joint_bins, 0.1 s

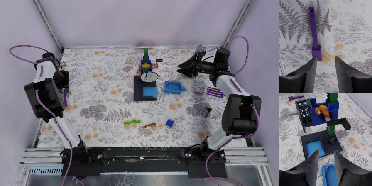R joints -7 92 60 9 -78 -22, 386 -188 236, 31 95 -8, 95 -31 0, 29. L joints 21 111 86 -54 3 13, 351 445 81, 20 4 -98, 14 -99 -1, 33. Camera -192 20 958, 51 0 -86, -1 -100 0

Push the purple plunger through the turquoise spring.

128 128 128 128 128 128 87 129 129 127 128 128 129 94
